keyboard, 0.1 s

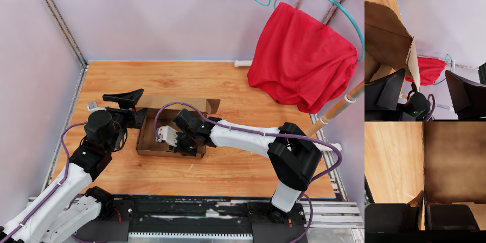R -11 802 326, -50 87 4, 8 -1 100, 2. L -147 586 422, 23 18 96, 0 -98 18, 85. Camera 855, -2 86 51, 100 2 0

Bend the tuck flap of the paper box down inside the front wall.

R> a1 r2 w1 x2 L> r1 w8 k3 q1 j1
